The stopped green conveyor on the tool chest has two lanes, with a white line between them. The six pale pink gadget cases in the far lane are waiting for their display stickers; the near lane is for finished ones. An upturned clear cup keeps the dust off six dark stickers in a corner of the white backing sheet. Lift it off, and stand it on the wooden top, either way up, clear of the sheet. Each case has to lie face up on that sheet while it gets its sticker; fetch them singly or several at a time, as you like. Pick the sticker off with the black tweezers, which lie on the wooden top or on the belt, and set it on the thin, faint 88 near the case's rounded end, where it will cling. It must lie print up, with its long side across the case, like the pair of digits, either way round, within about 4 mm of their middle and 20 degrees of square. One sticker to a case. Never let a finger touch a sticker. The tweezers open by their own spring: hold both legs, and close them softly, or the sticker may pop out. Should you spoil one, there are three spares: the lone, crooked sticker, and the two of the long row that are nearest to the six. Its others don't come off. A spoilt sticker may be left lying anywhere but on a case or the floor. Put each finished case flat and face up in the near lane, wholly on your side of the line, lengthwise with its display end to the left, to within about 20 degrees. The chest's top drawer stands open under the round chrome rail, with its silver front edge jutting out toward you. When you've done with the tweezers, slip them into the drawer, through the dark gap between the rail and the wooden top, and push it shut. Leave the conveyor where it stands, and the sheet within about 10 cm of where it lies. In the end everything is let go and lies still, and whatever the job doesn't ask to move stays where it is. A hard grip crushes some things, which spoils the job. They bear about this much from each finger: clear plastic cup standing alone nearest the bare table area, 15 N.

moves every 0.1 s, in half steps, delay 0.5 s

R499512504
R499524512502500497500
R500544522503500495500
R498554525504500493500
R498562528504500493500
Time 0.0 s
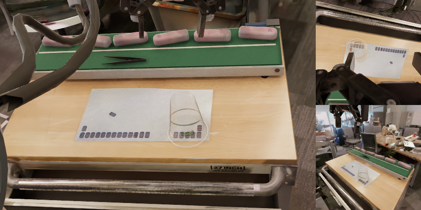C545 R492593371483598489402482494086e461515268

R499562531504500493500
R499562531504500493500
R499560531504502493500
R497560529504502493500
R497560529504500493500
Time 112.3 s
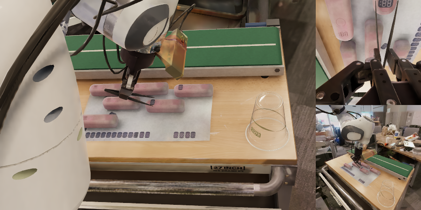C545 R455660414457590506486500401017e472523322

R513496502
R506498502
hold
hold
hold
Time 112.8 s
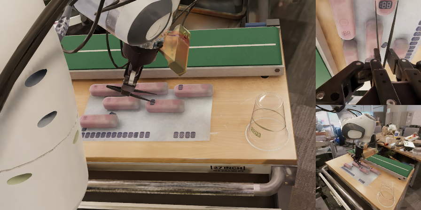C545 R458658415457590506486500401017e472522321

R511498491
R517498482
R528498468
R533498462
R539498456
R541498457501500503500
R538498458
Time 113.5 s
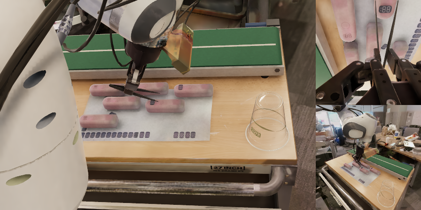C545 R461657412457590506486500401017e472521319

R538498458
R535506458
R531512465
R519512479
R513514487
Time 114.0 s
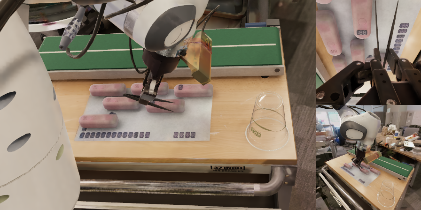C545 R470657403456590506486499401017e471519315

R509516489
R513520487
R513516492
R508512496
R505512496
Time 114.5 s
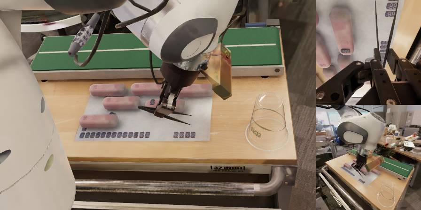C545 R477659395456590506486499401017e472518312

R506512494
R507512493501500503500
R507512493
R504508498
R501504503
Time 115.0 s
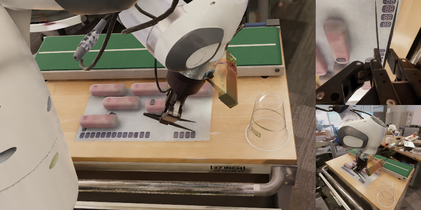C545 R479663392456590506486499401017e474519313

hold
hold
hold
R494504501
R487506501
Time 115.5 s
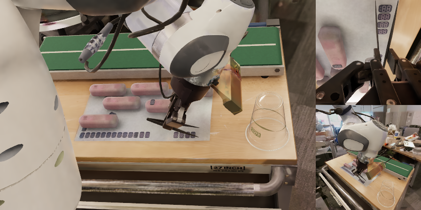C545 R480665391455589506486499401017e475520314

R484508499
R487508498
R494508498
R499506502
R500504500
hold
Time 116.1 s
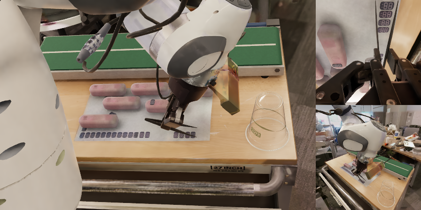C545 R478665391455589506486499401017e475520314

hold
R500502500
R500502500501500498495
R500502500501500498495
R499500502500500500495
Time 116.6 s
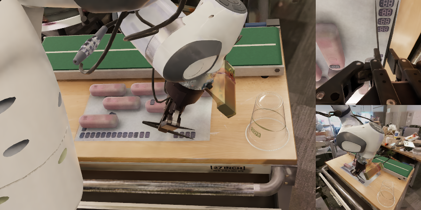C545 R477667391455589506486499401017e475520315

R500500500
R500496500
R500494500
R502488501
R501484498
R501486498
R501490498
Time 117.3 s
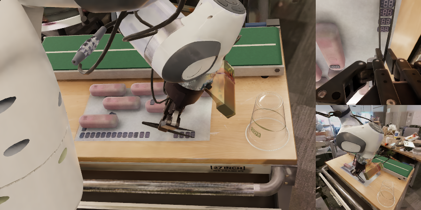C545 R477667391455589506486500401011e474520315

R501496498
R502496497
hold
hold
hold
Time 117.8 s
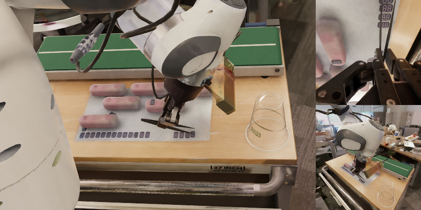C545 R477664391455589506486500401011e473519314

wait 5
R500500500500500500505
R500500500500500500505
R503502502501500503500
R506502502
R511504505503500507500
R512506508502500508500
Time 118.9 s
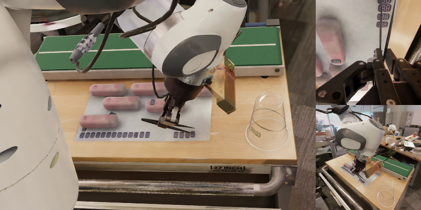C545 R477664391455589506486500401012e473519313

R508504506502500508500
R506502506
R504502505501500506500
R502502504
R502504504
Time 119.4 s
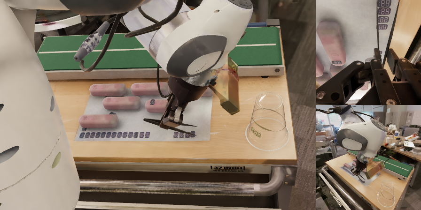C545 R479664391452588506486500401016e475519314

R499502504
R497502505
R498502503
R498502503
hold
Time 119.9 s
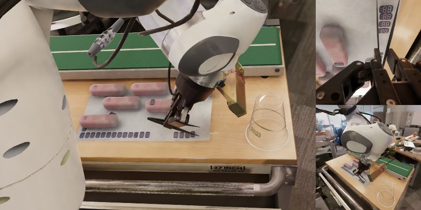C545 R481664391449586507486499401016e477521315

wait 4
R496502499500498500500
R491502496500494500500
R486504493500492500500
R487504491498490499500
R490506493498492499500
R493506496
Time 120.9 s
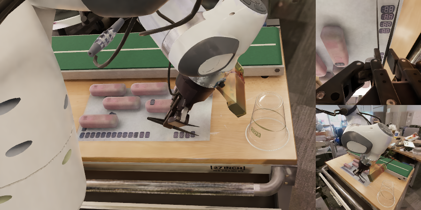C545 R480665392449586506487500401016e477521315

R497506498
R501504498
hold
hold
hold
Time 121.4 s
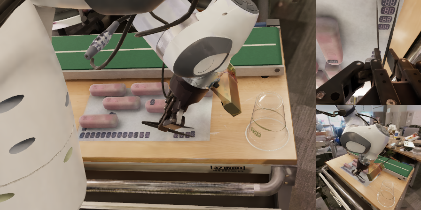C545 R477666391449586503493500400016e477521316

hold
R501502498500498500495
R501502498500498500495
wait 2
R500496500
R500494500
R498488499
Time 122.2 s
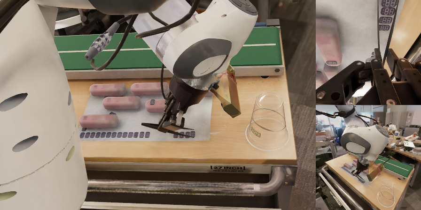C545 R477667390449586503494500400012e477521316

R498484499
R499486497
R499490497
R499494497
R499496497
R499498497
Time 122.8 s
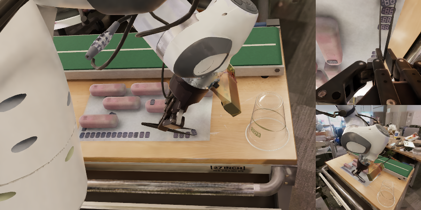C545 R477665391449586503494500400012e477521316

hold
hold
hold
hold
hold
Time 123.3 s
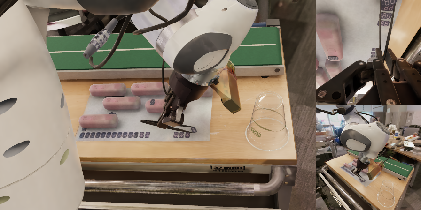C545 R477664391449586503493499400012e475520314

R497486505500502500500
R493476510500504500500
R485468526500508500500
R477470535502510501500
R471480548502512501500
R469488554502514501500
R466498559502514501500
R464504560501514503500
R467504560499514502500
R468500563500514500500
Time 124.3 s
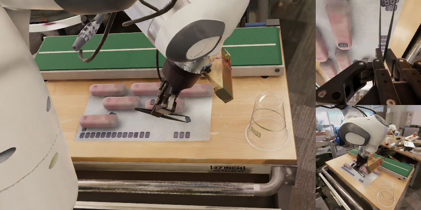C545 R473657398449586508485500401012e473519314

R465500563502514501500
R464504560502514501500
R468504558501512503500
R472502553502512501500
R481500540502508501500
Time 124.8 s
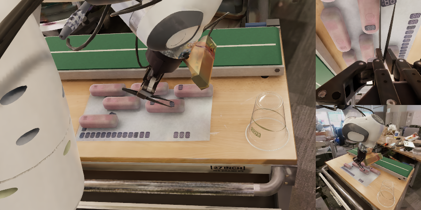C545 R465656412450586513474499404012e473521319

R484504531500506500500
R486504529499508502500
R487506527500506500500
R488506521502504501500
R491504518
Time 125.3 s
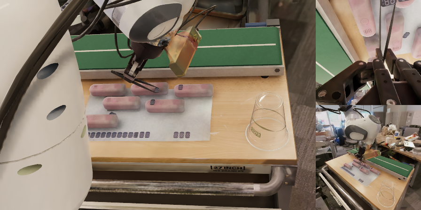C545 R457656426451585519463500407012e474525325

R492504516500504500500
R492504516500506500500
R490506515
R492508516
R494506513
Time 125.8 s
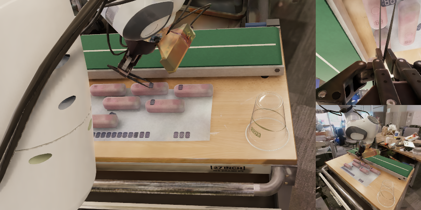C545 R455657431451585521459500409012e474526328

R497504508
hold
hold
hold
R492504504
